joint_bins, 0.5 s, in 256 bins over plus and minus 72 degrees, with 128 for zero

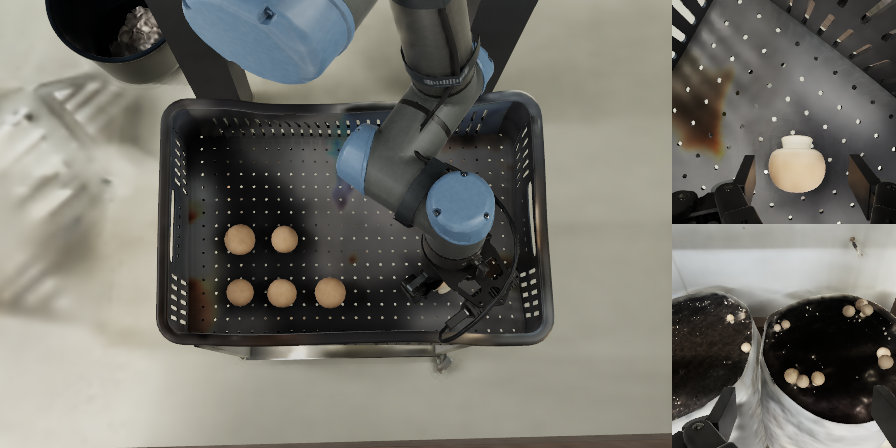R joints -56 -35 -134 -48 64 18, 377 -306 1372, 84 4 -54, 3 -100 -1, 88. L joints 145 -152 -103 -8 84 16, -479 -142 683, -15 -4 -99, -61 79 6, 64. Camera -626 -3 1892, 19 1 -98, -1 -100 -1

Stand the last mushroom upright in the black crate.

128 128 128 128 128 128 255 131 121 125 146 121 130 186
